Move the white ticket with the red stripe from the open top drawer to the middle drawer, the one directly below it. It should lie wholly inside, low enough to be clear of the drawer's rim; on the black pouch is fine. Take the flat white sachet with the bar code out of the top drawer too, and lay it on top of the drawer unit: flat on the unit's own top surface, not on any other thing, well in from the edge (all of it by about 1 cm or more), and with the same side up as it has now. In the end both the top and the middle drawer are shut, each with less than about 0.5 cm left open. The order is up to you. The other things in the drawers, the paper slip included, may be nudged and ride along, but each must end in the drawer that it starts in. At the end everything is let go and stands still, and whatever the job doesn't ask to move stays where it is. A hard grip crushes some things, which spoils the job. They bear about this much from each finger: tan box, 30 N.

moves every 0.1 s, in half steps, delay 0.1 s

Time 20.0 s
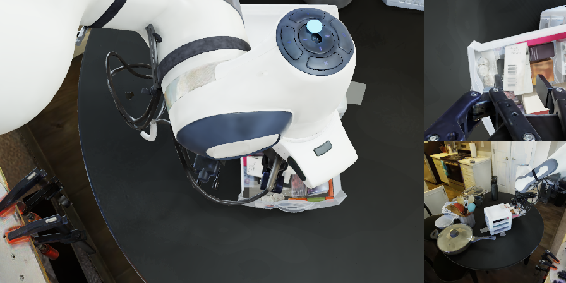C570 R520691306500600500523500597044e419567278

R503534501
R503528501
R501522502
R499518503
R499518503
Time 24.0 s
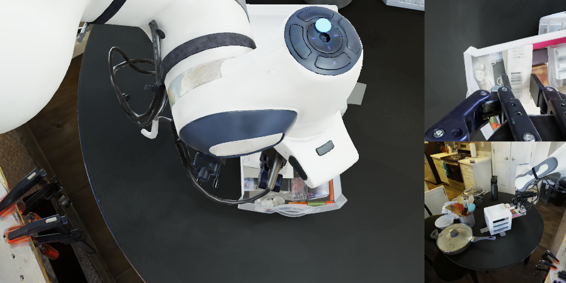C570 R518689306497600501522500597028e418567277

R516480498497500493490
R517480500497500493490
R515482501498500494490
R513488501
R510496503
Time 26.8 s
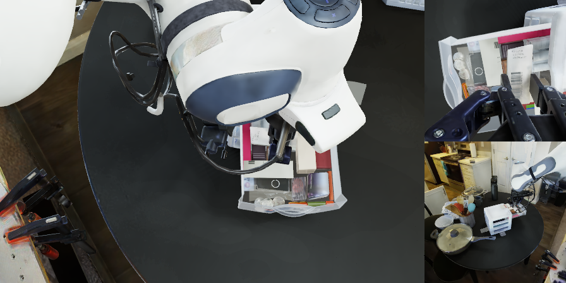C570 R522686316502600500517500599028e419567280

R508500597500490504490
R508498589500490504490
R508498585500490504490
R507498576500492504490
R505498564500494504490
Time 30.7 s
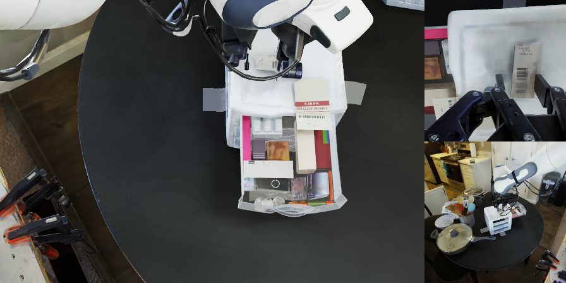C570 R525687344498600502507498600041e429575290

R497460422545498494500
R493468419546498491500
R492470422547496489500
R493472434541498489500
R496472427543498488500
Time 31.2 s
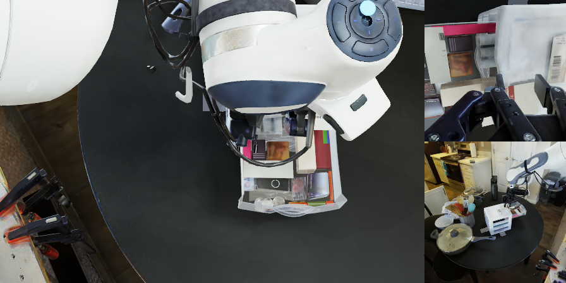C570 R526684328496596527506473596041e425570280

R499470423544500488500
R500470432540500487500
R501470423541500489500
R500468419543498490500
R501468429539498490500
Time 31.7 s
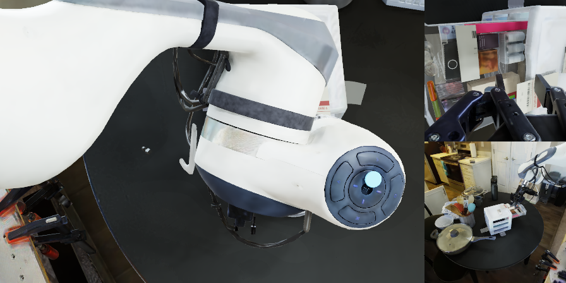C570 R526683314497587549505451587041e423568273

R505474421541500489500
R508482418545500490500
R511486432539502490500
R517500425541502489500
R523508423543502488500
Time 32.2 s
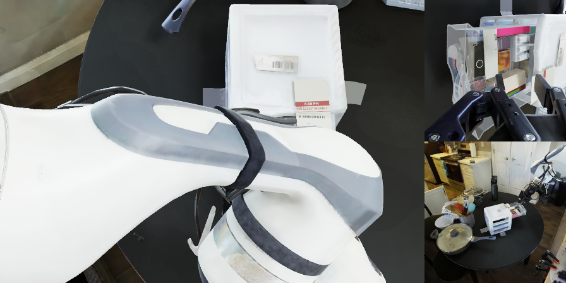C570 R524682300497572569505431572041e426569266

R525508435539502490500
R531516429539502490500
R535524423541502489500
R537520433536502489500
R539536432541504489500
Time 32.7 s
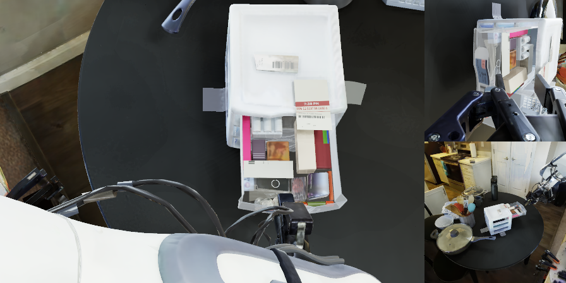C570 R523686288496554584504416554041e435575258

R538546435543504488500
R500500500500500500500
R500500500500500500500
R499490513493500498500
R500484513493500498500
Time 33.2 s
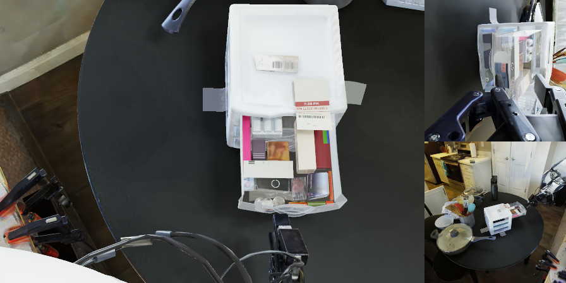C570 R521692285493544590506410544041e442581254

R503484503492502496500
R504484494492504496500
R505486490494504496500
R505486490494504496500
R505488490494504496500
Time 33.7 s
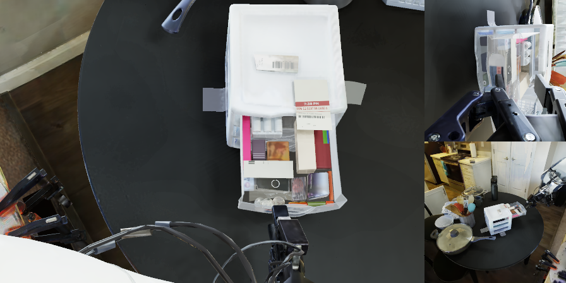C570 R521691287492544589506411545041e442581255

R501492491495502498500
R500496494
hold
R500506500
R501506502
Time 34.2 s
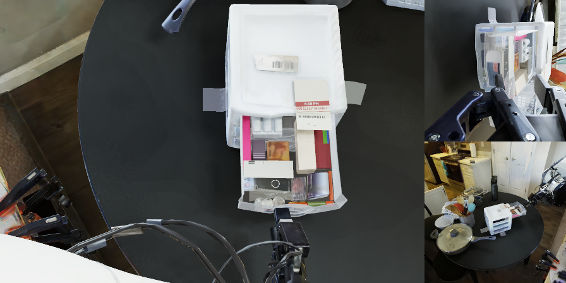C570 R521689285494546588505412547041e440579255

R501506504
R503504501
R503504501
R504502499
R504502499
R506516498
R509530495
R515544490503502497500
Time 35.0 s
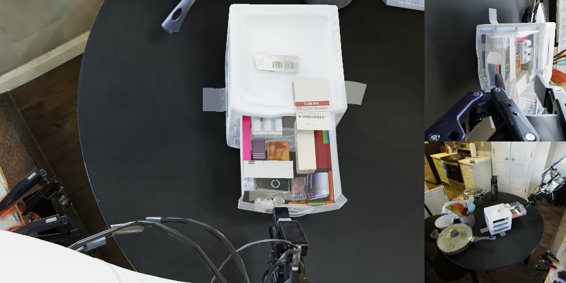C570 R521690285494547588506412547041e440580255

R522554485507502495500
R529556481514502491500
R537552478517504489500
R536538482517504489500
R535530491519504489500
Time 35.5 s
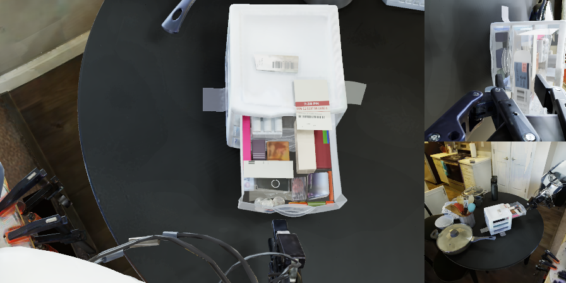C570 R522700282495546589505412546041e445584253

R532520501519504489500
R530514506520502490500
R528510507518502491500
R526506507518502491500
R526504507518504491500
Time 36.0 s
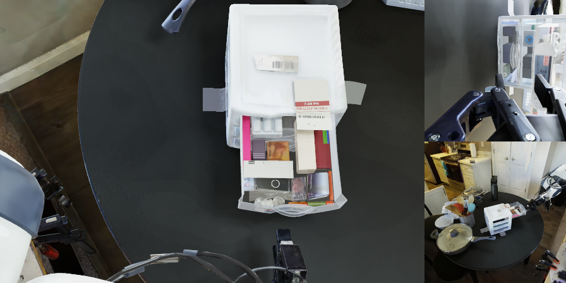C570 R524706281496542591504409542041e450590251

R524504506518504491500
R524504506518504491500
R524502506516504492500
R522496507514504493500
R521492505512502493500
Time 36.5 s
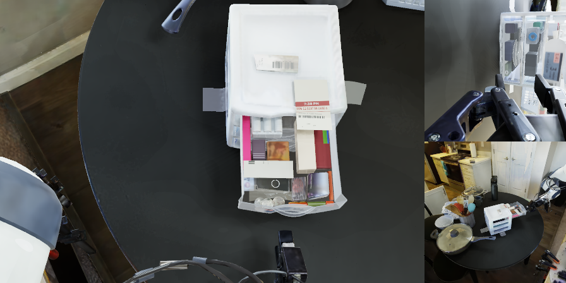C570 R525709281498539592503408539041e452593249

R519488506512502493500
R519486506512502493500
R517486504512502493500
R515486505512502493500
R513490501511502494500
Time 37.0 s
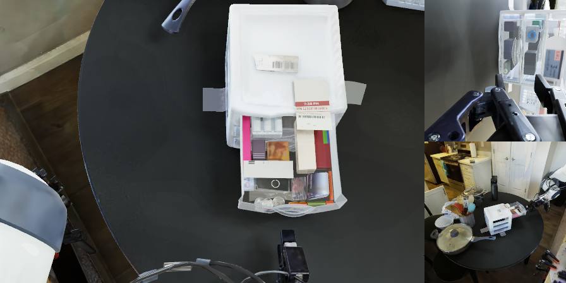C570 R526709282498537593502407537041e453594249

R509494501507502495500
R504498500
hold
hold
hold
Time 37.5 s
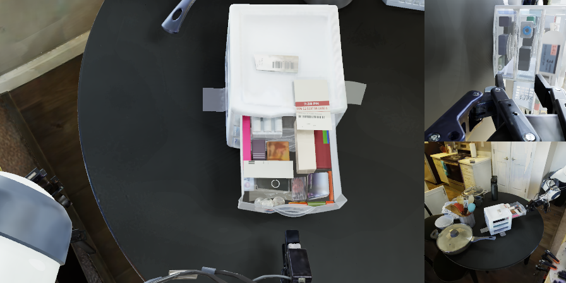C570 R528708282500534594500406534041e453596247

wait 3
R499500515
R499500530
R499500548
R498502558
R496504570
R494504577494502502500
R492504586494502502500
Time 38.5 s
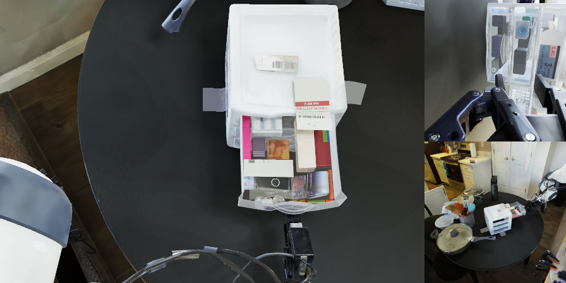C570 R529708291499532595499405532041e454596250

R491500595494504502500
R489498574493504503500
R490498576493504503500
R489496573493504503500
R491496561494504502500
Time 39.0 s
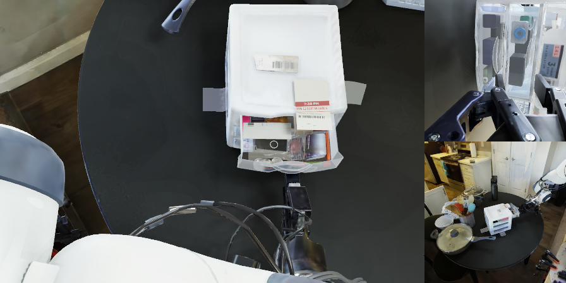C570 R529708306499531595499405531041e454595255

R490496559494504502500
R490496553493504503500
R490496547493504503500
R490496531493502503500
R491496527493502503500
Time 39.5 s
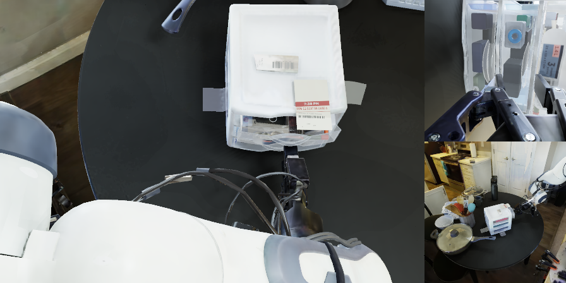C570 R529708317499531595498405531041e454594259

R491498522494504502500
R491498522495504504500
R491498522495504504500
R491498522493504503500
R491498522493504503500
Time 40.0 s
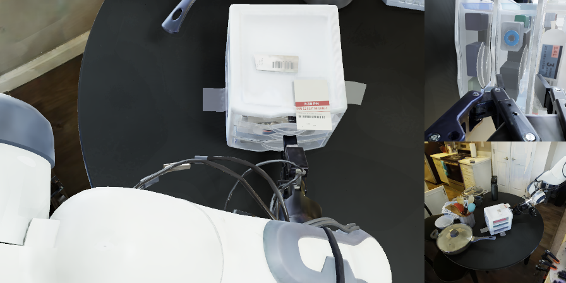C570 R529708321499531595498405531041e454594261

R491498522493504503500
R490498519493502503500
R491498510493502503500
R490498508493502503500
R490498508493502505500
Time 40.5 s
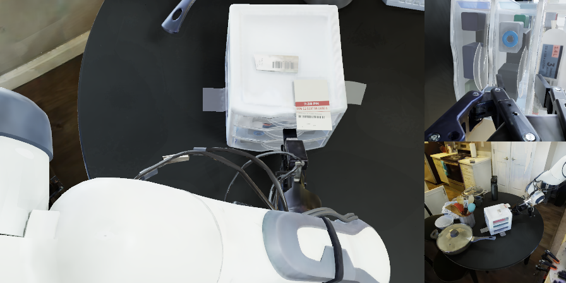C570 R529708323499532595498405532041e454593262

R490498508493502505500
R490498508493502505500
R490498508494502502500
R490498508
R492498507
R493498509
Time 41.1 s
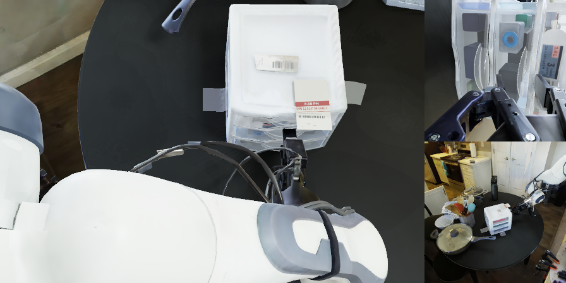C570 R529708323501535594500406535041e453592262

R495498508
R496500508
R496500508
R496500508
R496500508
R496500508
R496500508
R496500508
R496500508
R496500508
R496500508502498499460
R496500508502498499460
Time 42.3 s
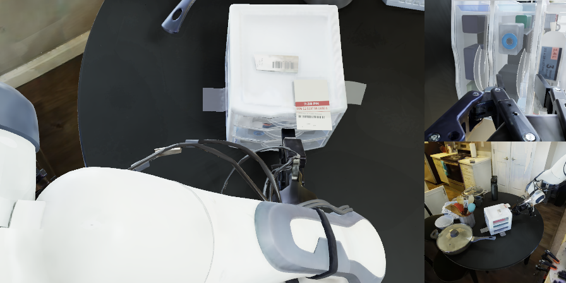C570 R528708323501535594500406535039e452591263

R496500508502498499463
R500500506502498499473
R502502499502500499483
R501506497500500500487
R502506499500500500487
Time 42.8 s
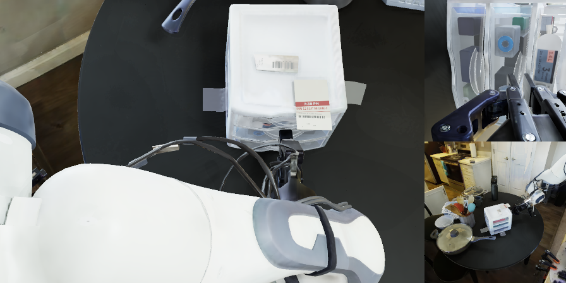C570 R528707324500535594500406535013e452590262

R501506497500500500487
R502506499
R502506499
R502506499
R502506499
R501506487
R502506476
R501506451
R502506425
R501506395
R501506371
R501506382
R500506387
R501506399
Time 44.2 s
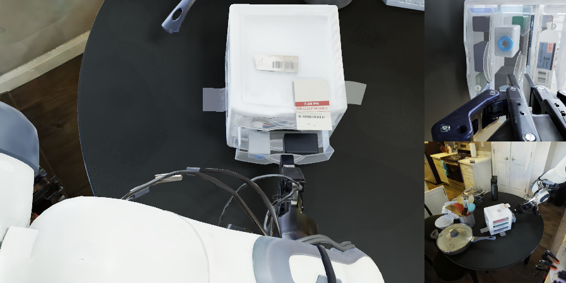C570 R528707312502534594501406534013e452591259

R502506408
R502506425500494500490
R501506429500494500490
R501506434500494500490
R502506435
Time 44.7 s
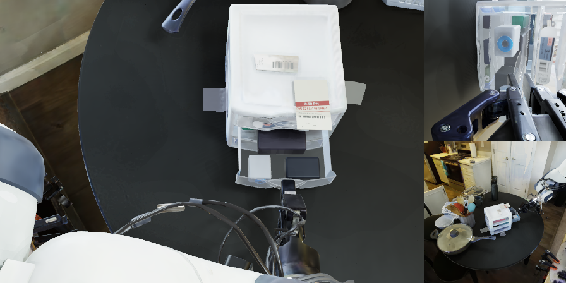C570 R528707302502534594501406534013e452591255

R500506438
R501506440
R502506448
R502506448
R501506446
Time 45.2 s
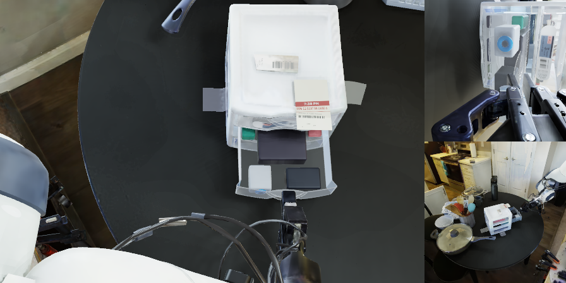C570 R528707298502534594501406534013e452592253

R501506444
R501506446
R501506452
R501506457
R501506461
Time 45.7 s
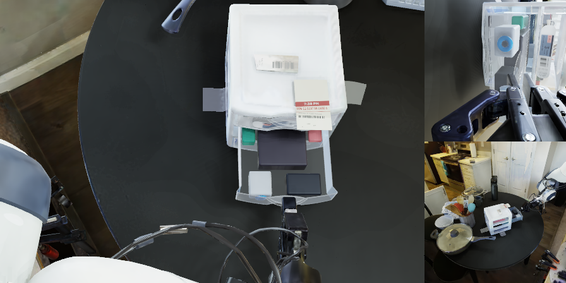C570 R528707296502534594501406534013e452592252

R501506461
R502506465
R501506474
R502506489
R502506499
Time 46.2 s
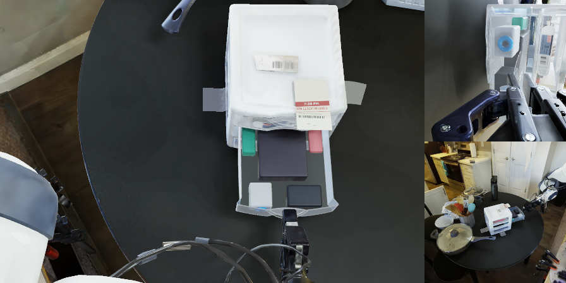C570 R528707291500534594500406534013e452593250

R502506506
R502506506
R502506506
R502506506
R502506506
R501506504
R501506504
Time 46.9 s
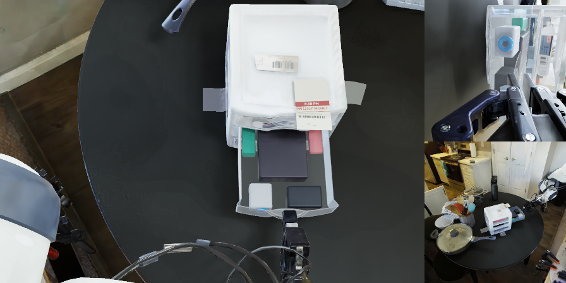C570 R528707291499534594500406534013e453594250

R503506501
R502506499
R501506497
R501506497
R501506497498502501521
R500506496498502501521
R502502482498502501521
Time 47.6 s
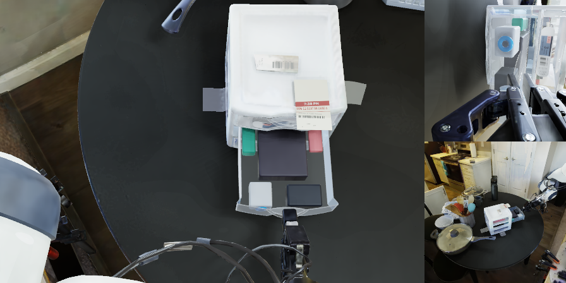C570 R528708291499534594500406534017e453594250

R500492472502500499512
R499478468499496496500
R499470468496492495500
R498462477486484490500
R497458486475476486500
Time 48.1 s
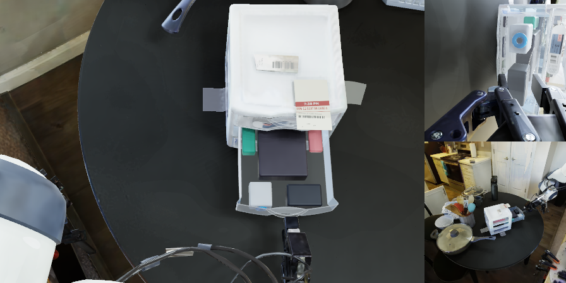C570 R528710287499539592499408538034e453594250

R496454495466472483500
R494448502463468480500
R492444507461468480500
R489444506461468480500
R488442507465468481500
